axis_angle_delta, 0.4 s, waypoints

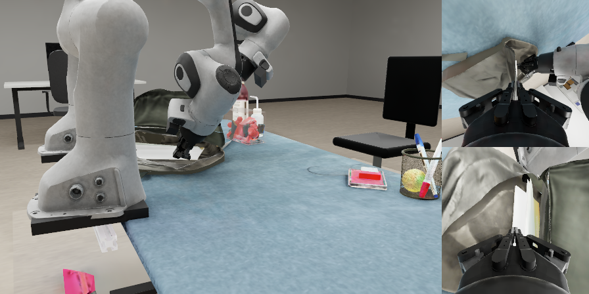R 222 23 31, -17 72 -67, 29 69 66, 1. L 337 47 171, -68 2 -73, -46 -79 40, 6. Camera -79 -1042 298, 37 90 -22, 93 -38 0

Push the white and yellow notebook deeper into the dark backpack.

right position: 0.4 0.9 -0.2; rotation: 0.17 -0.77 -0.62 2.2; gripper: 0.0
left gripper: 0.0
